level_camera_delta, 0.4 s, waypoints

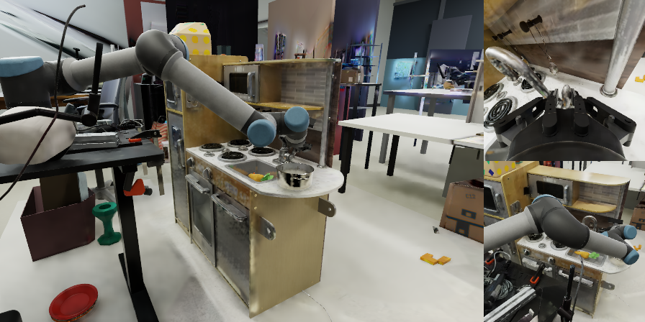R 214 289 1112, 15 55 82, 89 29 -36, 28. Camera 437, 0 30 95, 100 0 0

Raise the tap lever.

R498492495499496493499
